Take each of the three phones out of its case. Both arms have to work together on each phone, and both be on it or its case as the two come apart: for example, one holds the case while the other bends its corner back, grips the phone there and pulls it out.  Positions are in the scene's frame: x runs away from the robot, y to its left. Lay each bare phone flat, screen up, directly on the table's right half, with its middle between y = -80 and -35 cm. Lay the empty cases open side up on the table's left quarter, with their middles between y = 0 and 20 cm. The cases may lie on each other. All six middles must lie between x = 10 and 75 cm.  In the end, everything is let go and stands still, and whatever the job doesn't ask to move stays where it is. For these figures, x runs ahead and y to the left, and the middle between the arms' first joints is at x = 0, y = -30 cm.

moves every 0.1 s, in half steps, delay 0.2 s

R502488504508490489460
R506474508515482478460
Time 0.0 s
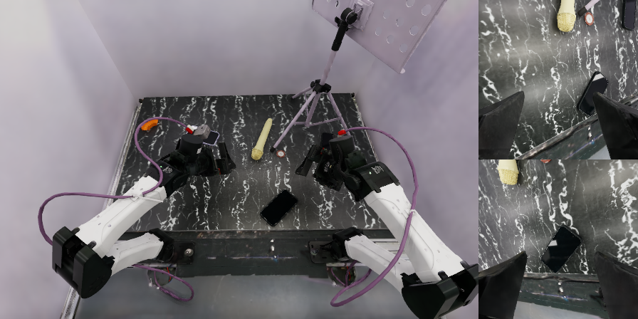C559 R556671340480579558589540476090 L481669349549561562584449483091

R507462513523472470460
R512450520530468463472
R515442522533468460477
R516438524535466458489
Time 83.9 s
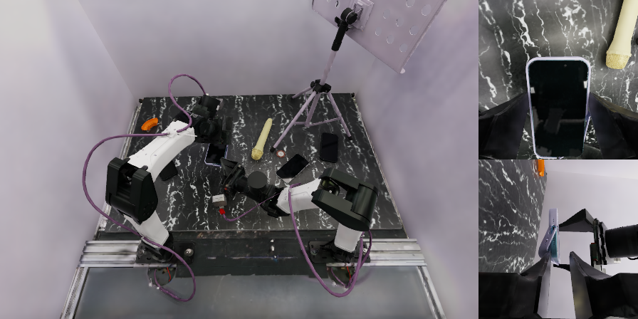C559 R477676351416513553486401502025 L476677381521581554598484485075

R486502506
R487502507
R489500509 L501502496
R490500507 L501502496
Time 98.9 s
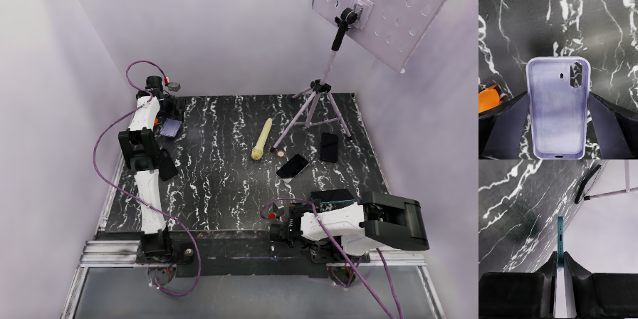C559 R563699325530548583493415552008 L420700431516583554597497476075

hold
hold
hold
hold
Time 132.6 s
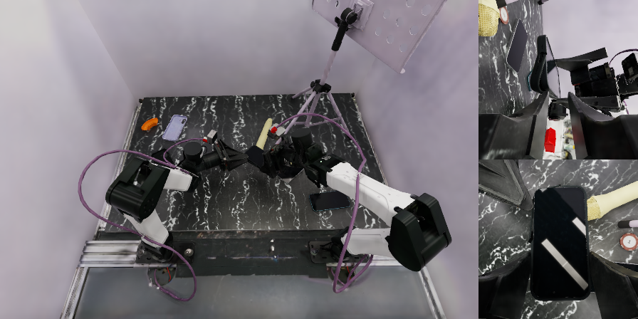C559 R520678357434556550567514573075 L500676361590508543506400504025

R494490503
R494490503
R494492503
R494492503
R494492503
R496492502
R496492502
R496492502
R496494502
R496494502
R497496500
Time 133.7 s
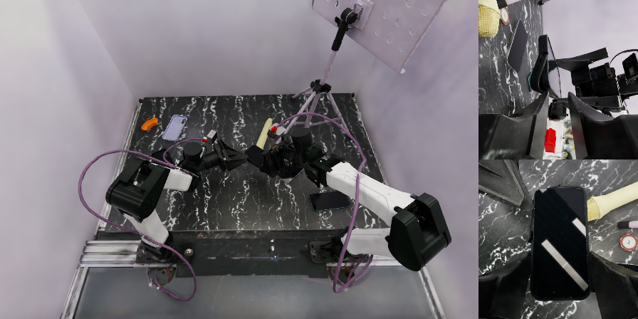C559 R520677357433556550567514573075 L499676361590508543506400504025

hold
hold
L503498497
R501504496 L503498497
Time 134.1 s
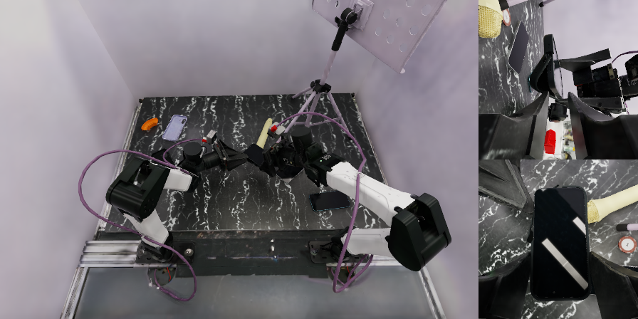C559 R519676358433554550566514574075 L499676362589508544507400505025

R503506494 L503498497
R503506494 L504500501
R503506494 L504502507
R503506494 L500502511
R503506494 L498500517
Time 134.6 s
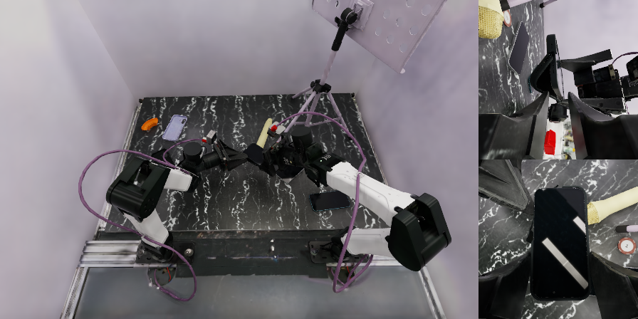C559 R519676358433554551566514574075 L499676362589508544507400505025

R501504496 L495498523
R501504496 L491496527
R501504496 L491494527
R500504497 L492494526
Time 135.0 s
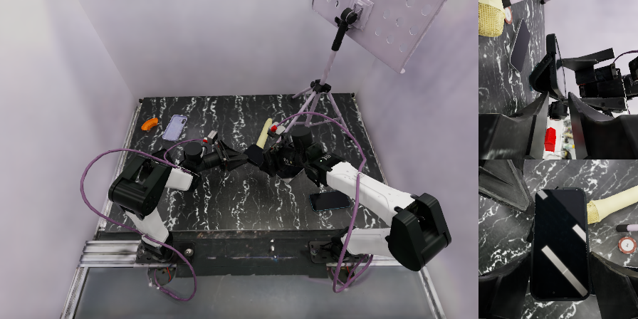C559 R519676358433554550566514574075 L500677362591508542507400505025

R500504497 L493494524
R500502497 L493494524
R500504497 L493494524501494501500
R500502497 L493494524501494501500
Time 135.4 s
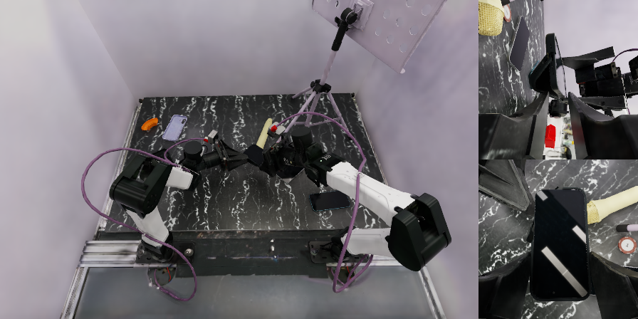C559 R519676358433554550566514574075 L500677362591508540506400505025

R500504497 L492494523501494501500
R501504496 L493494521503492500500
R500504494 L493496519503492500500
R503506494 L496498513503494500500
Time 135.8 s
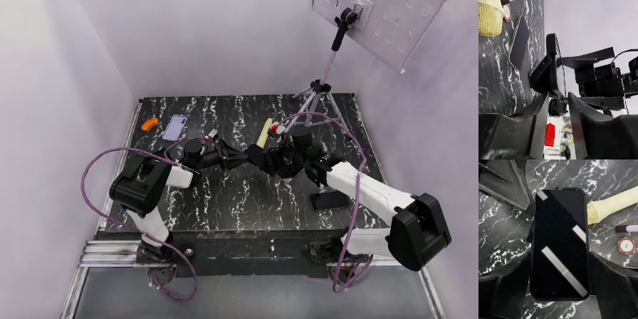C559 R519676358433554551566513574075 L499677363592509539507400506025

R507506501 L500496500
R511508505498506496490 L503494494
R511508505498506496490 L503494494
R511508505498506496490 L503494494
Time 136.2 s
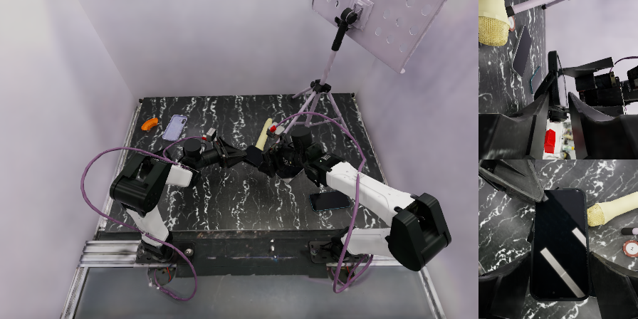C559 R518676357430553548564515576075 L498678366590509543507400506025

R511508505498506496490 L503494494
R511508505498506496490 L503494494
R510508504498506496490 L503494494
R509506503498504496490 L501494496
R507504504 L501494496
R507502504 L500496497
R503502503 L500496497
hold
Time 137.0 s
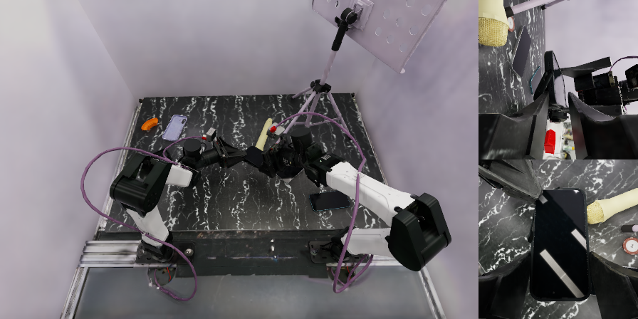C559 R518676357431554548565515575075 L498677366590509543507400506025

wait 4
L501496501
L502494507
L507494510
L513496512
L513496512
L514500511
R500506497 L520502508
R501506496 L519502507
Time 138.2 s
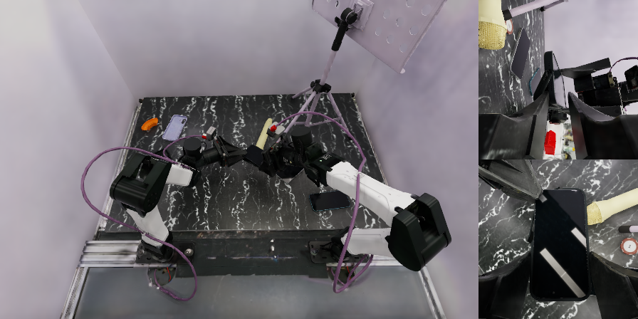C559 R518676357432554549565515574075 L499677367590508544507400505025

R500506494 L517502505
R497504494 L514502503
R497504494 L514502503
R497504494 L514502503
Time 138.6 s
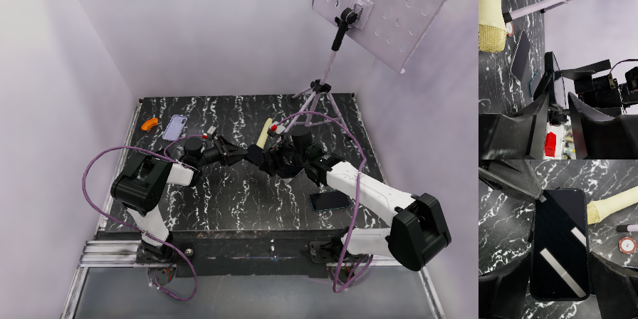C559 R519676358433554550566514574075 L499677367589508544507400505025

R497504494 L514502503
R496504493 L511500503
R496502496 L507500498
R494502494 L504498498
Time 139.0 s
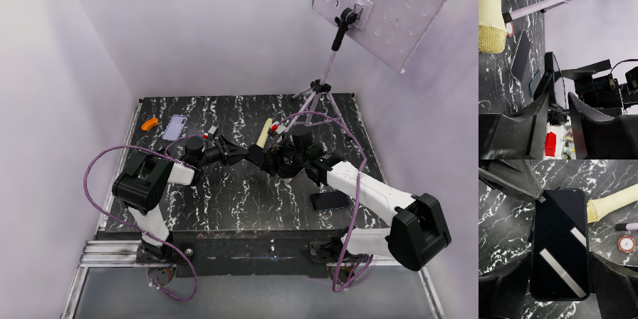C559 R520676358433555551567514573075 L500677368589508544507400505025

R494500494 L504496498
R494500494 L501496499
R494500494
R494500494
R494500494
R494500494
R494500494
R494500494
R496500496
R496500496
R496502496
R497502497
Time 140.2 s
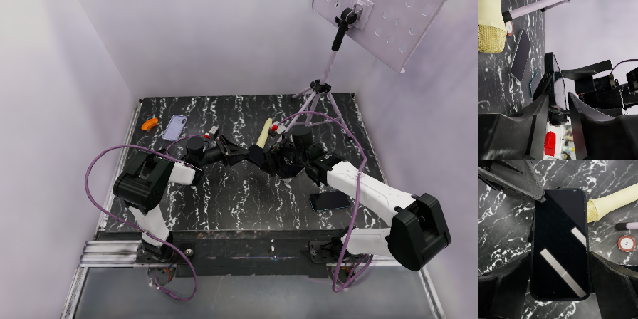C559 R520676358433555550567514573075 L501677368590509543507400505025

hold
hold
hold
L499498501500498500476
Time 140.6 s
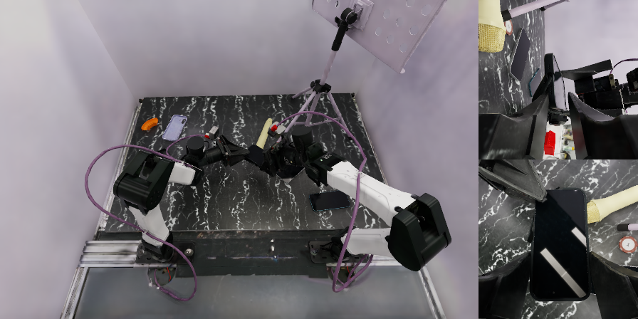C559 R519676358433555549566515574075 L501677367590509543507400506025

L499498501500498500476
L500498500501498501484
L500500500504500501492
L500500500504500501492
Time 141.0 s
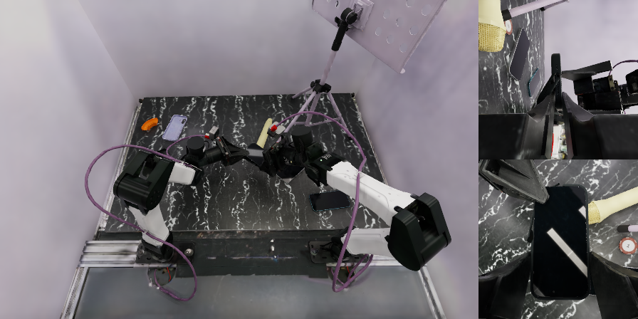C559 R519676358432554549565514574075 L501677368590509543506400507008

L500500500504500501493
hold
hold
hold
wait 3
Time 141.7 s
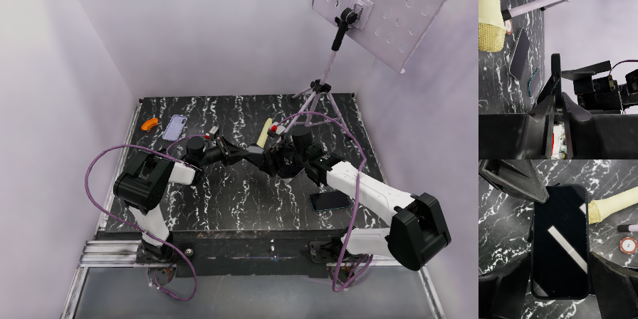C559 R519676358432555549565514574075 L501677368590509543507400507008

R500504500 L496490502
R500506500 L492482503
R500506500 L492480503
R500508500 L492474503
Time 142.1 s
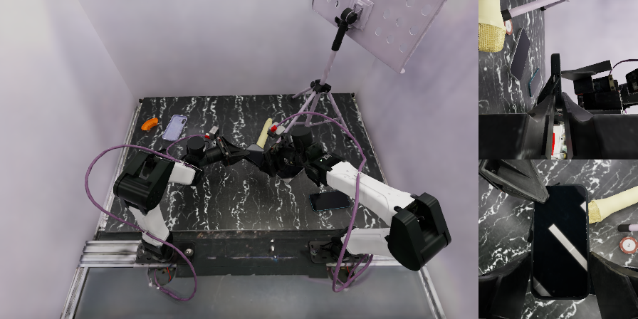C559 R519676357432555549565514574075 L501677367590509543507400506008

R501512499 L490468504
R503514500 L492464503
R504516498 L493460504
R506518500 L493454507
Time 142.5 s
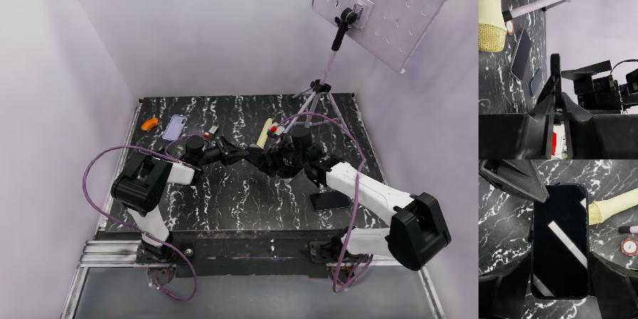C559 R518677357431554549565514575075 L500677367590510543509401506008

R507520498 L494454506
R507520498 L494458506496500493493
R508516500498504496490 L494466506493500493493
R510510507500506497490 L493482504489498495493
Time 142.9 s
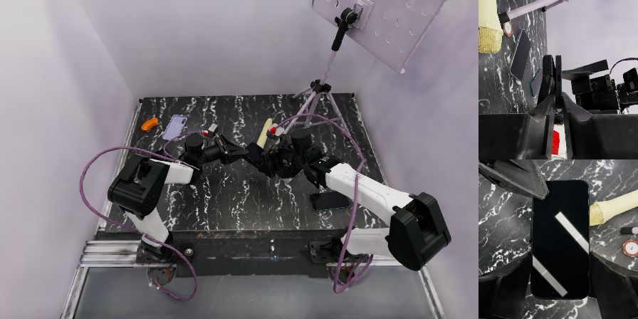C559 R518677357431553549564515575075 L500674367590510543510401502008

R511512508500506494490 L493486507489498495493
R513510510500508494490 L493486507489496495493
R511510508500506494490 L494486506489498495493
R511508508500506497490 L496486504491498495493
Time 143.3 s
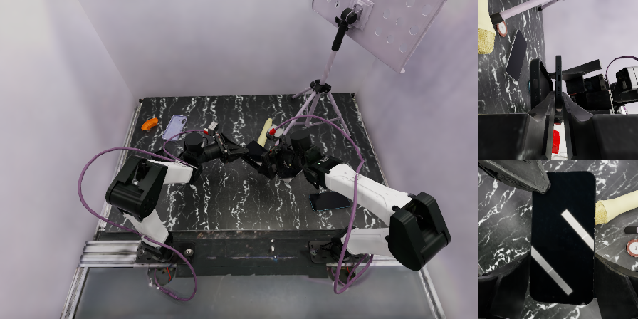C559 R517678356430553548563515576075 L500672367590509542509400501008

R511508508501506496490 L494492503494498497493
R511506508501506496490 L496502502
R510502510500506497490 L497508500
R507500507 L499508499
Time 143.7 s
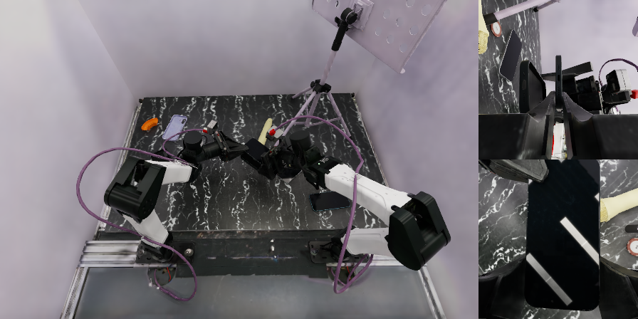C559 R518679356431554548564515575075 L500670368590508543507400504008

R504500504 L500506497
L500506497
L500506497
L500506497
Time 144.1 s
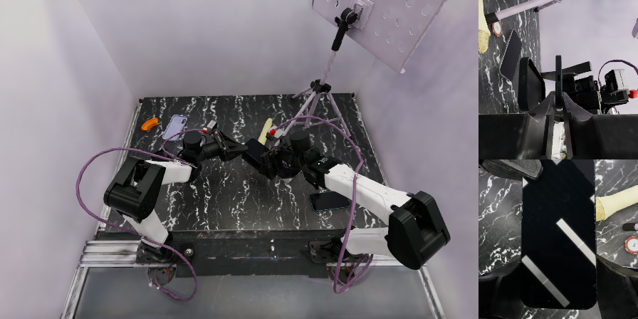C559 R518679356432555549565515574075 L500670368590508543507400505008

L500506497
L500506497
L500506497
L500506497
L500506497
L500506497
L500506497
R500496503 L500506497
R500496503 L500504497
R500494503 L500504497
R513494493 L492506506
R524494481 L482506513
R543494464 L468506525
R560496449 L458506535
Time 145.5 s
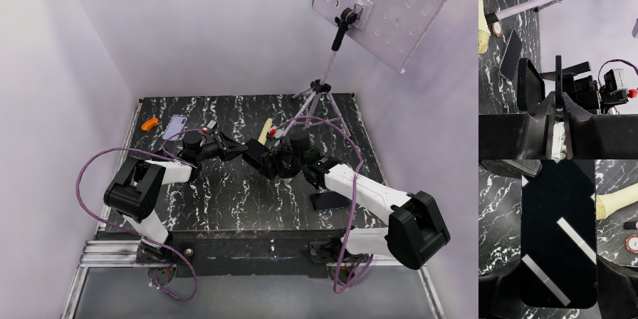C559 R519680356432555548565515574075 L500670368590508543507400505008

R565504438 L458506538
R562512435 L464504540
R564520462498504493490 L481498529
R571528490498514490490 L493496519
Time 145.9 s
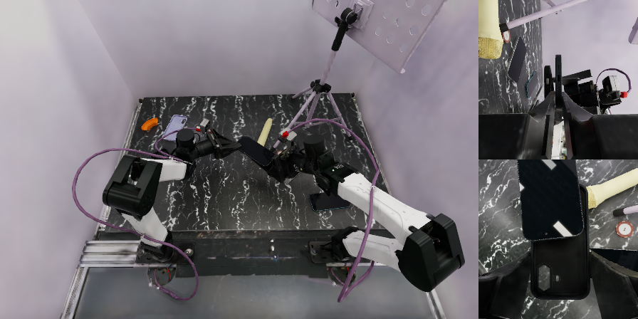C559 R528676352433553553568514572075 L492671373589509545507400506008

R552530500497512492490 L503498508
R555530512497518489490 L506500508
R563528519498524487490 L504500510
R553524514500520489490 L505500513
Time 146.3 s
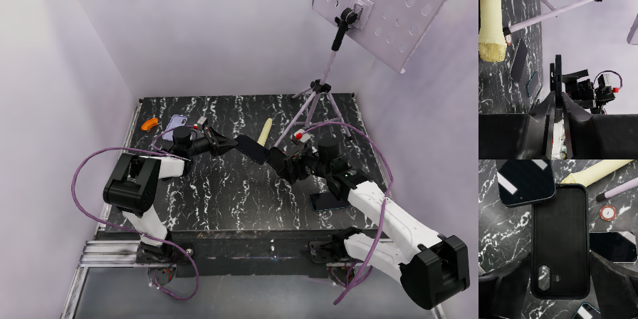C559 R537676351439554558574513566075 L490671374589508544507400505008

R563522521500524489490 L503500511
R567522523503526489490 L502500507
R556520517501522490490
R554520519501522490490 L514512477492492503493
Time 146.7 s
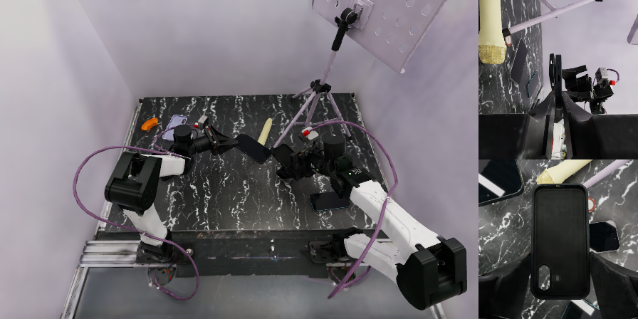C559 R546677355449556565582510556075 L491671375590508543507400505008

R547520517501520490490 L527524454483486506493
R553520520501522490490 L534534438479478508493
R540520516500516492490 L538536423475476509493
R521516509501508493490 L534528430476470510493
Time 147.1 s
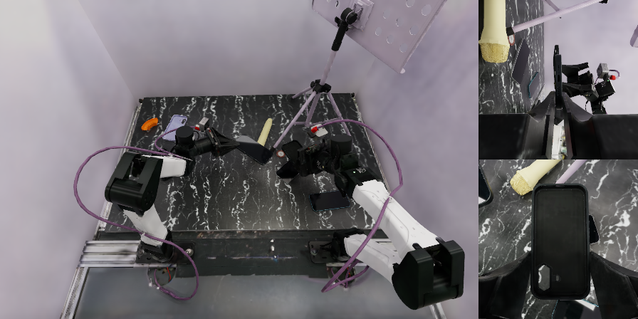C559 R554678359460557572589507545075 L493674373589512544509401509008

R506512503 L526526441478466509493
R499508501 L524530443475462509493
R497508500 L521538443473460510493
R497508500 L520540447473460510493
